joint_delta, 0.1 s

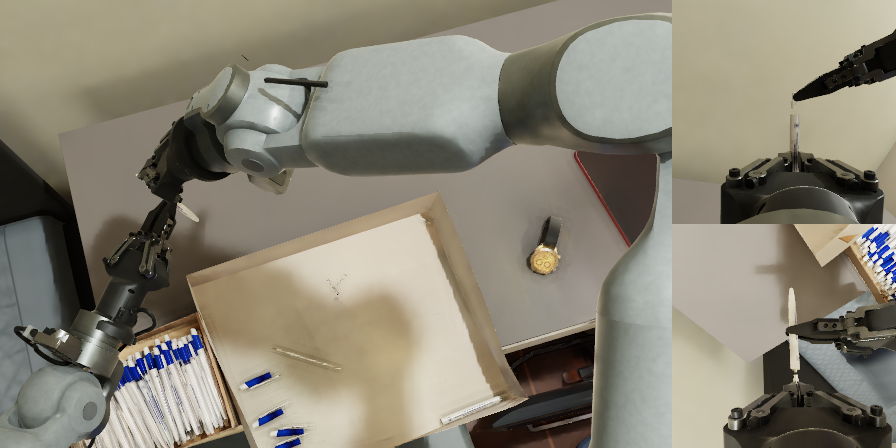R joints 50 71 -103 93 -58 21 -4, 539 98 272, 28 51 -81, -80 59 9, 3. L joints 24 -35 54 -94 -85 -30 8, 518 79 213, 76 -65 -4, -55 -67 50, 9. Camera 152 -24 1248, 25 -8 -96, -32 -95 0

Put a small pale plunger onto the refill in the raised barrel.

R499499499502505499497497 L500500500500500500500491
